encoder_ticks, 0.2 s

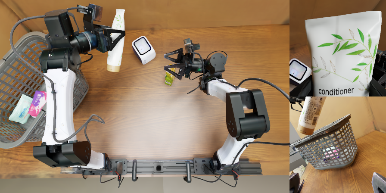R joints 7 113 58 69 -75 42, 401 -33 249, 10 99 8, 90 -6 -44, 85. L joints 4 95 104 -41 50 0, 437 146 395, 58 -74 -34, -62 -67 40, 55. Camera 28 35 899, 33 3 -94, -1 -100 -4
2126,3332,2711,2837,1190,2530,85,2097,3134,3233,1583,2621,2043,55

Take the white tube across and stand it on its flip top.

2174,3367,2805,2861,1182,2717,86,2076,3151,3186,1668,2708,1996,49
